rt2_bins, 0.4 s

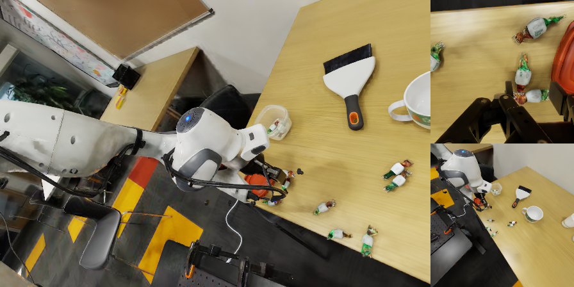R 450 -133 59, 0 0 -100, 32 95 0, 46. Camera 239 -514 631, 37 72 -59, 26 -69 -67

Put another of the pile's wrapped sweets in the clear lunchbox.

0 128 128 127 128 128 128 120
